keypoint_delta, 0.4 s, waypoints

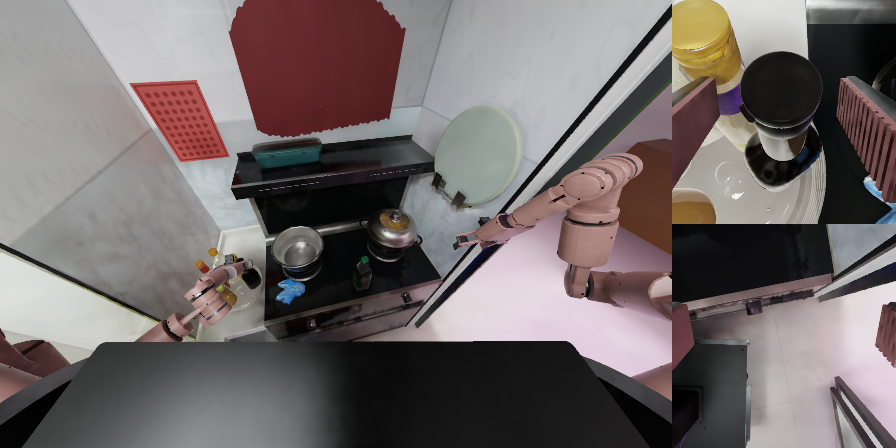R 436 507 378, 0 95 30, 100 -1 4, 81. L -408 692 434, -17 71 68, 97 1 23, 58. Base. Camera 903, 0 72 69, 100 0 0

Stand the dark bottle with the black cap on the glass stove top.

R500500500 L500500504496500498504500500 B500500500
